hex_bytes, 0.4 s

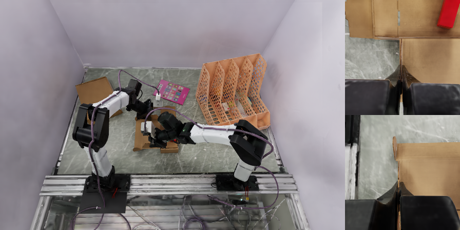R -71 859 351, -80 60 -6, -4 4 100, 1. L -84 871 511, 67 74 1, 3 -1 -100, 1. Camera 943, 3 85 52, 100 -4 0

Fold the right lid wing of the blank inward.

8027FE8047FF8027F5FFF800800800800800800FFF
